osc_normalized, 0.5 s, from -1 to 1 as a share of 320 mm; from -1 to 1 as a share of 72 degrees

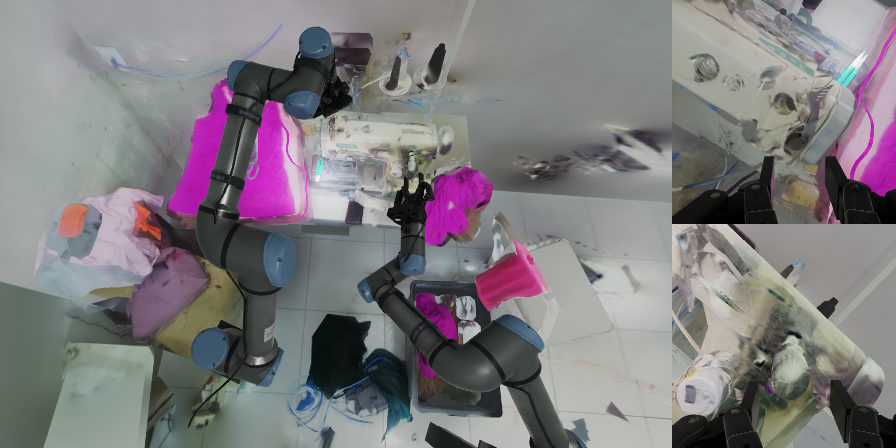R 733 108 270, 95 32 1, 22 -69 68, 51. L 767 423 418, 20 -2 -98, -75 65 -16, 36. Camera 100 116 1325, 34 14 -93, 39 -92 0

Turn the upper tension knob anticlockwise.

[0.117, 0.043, 0.005, 0.000, 0.000, 0.000, -0.16, 0.000, 0.000, 0.000, 0.000, 0.000, 0.000, 0.16]
